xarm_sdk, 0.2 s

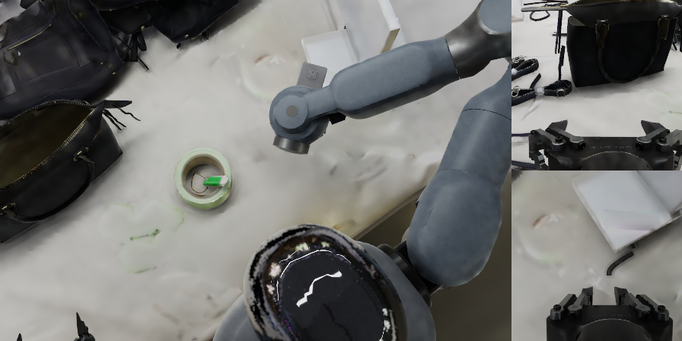R 351 -271 63, 18 -24 -95, -79 -62 0, 30. L 301 331 112, 79 -22 -57, -26 -96 1, 103. Camera 5 94 1455, 22 -16 -96, -58 -81 0
right.set_servo_cartesian([350.8, -270.9, 62.7, 179.9, -17.4, -52.0])
right.set_gripper_position(248)
left.set_servo_cartesian([301.1, 331.2, 111.8, 178.6, -55.3, -14.1])
left.set_gripper_position(850)

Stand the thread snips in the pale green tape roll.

right.set_servo_cartesian([351.5, -280.5, 58.9, 179.9, -17.5, -57.4])
right.set_gripper_position(257)
